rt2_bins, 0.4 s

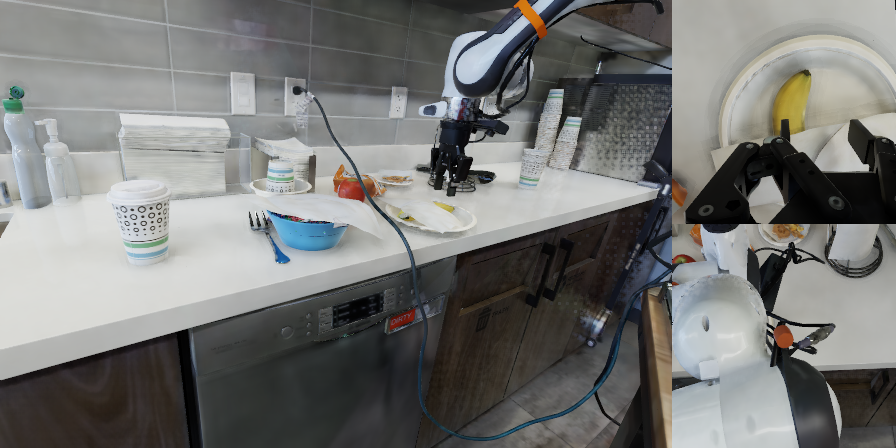R 554 -105 77, 0 0 -100, -81 58 0, 56. Camera 253 732 291, 56 -74 -36, -78 -62 7

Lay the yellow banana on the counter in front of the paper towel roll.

0 138 132 96 128 128 146 94
